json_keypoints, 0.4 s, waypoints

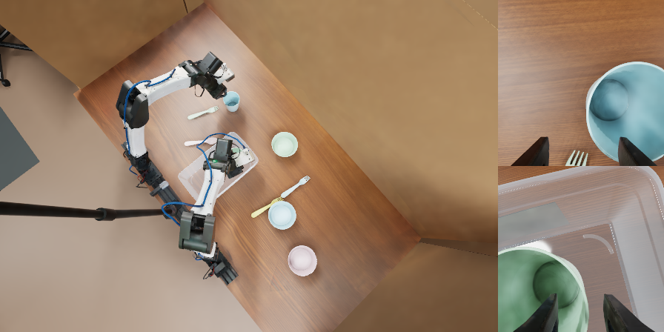R 329 -38 87, 44 -3 -90, -24 -97 -9, 30. L 476 264 113, 39 -9 -92, -3 -100 8, 43. Camera 204 -263 1168, 14 17 -98, 77 -64 0
{"right": {"points": [276.6, -34.6, 194.8, 335.4, -13.6, 89.3, 323.1, -61.8, 84.7]}, "left": {"points": [429.0, 274.6, 222.8, 475.1, 232.5, 115.6, 477.2, 295.2, 110.4]}}

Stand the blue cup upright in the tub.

{"right": {"points": [264.9, -34.2, 245.0, 323.6, -12.5, 139.5, 311.4, -61.2, 134.8]}, "left": {"points": [449.6, 272.8, 190.1, 496.4, 224.9, 85.6, 500.6, 287.7, 77.9]}}
